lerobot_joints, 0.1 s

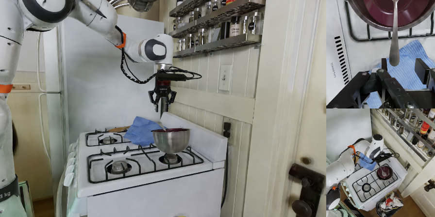R joints 7 14 -5 -99 2 113 -68, 627 30 188, 0 1 -100, -94 35 0, 46. Camera 62 -640 340, 64 75 -16, 76 -65 4
{"j1.pos": 6.8, "j2.pos": 13.6, "j3.pos": -4.8, "j4.pos": -99.1, "j5.pos": 1.8, "j6.pos": 112.5, "j7.pos": -68.5, "grip.pos": 53}

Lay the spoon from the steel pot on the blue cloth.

{"j1.pos": 6.8, "j2.pos": 14.7, "j3.pos": -4.6, "j4.pos": -102.5, "j5.pos": 1.9, "j6.pos": 117.0, "j7.pos": -68.4, "grip.pos": 52}
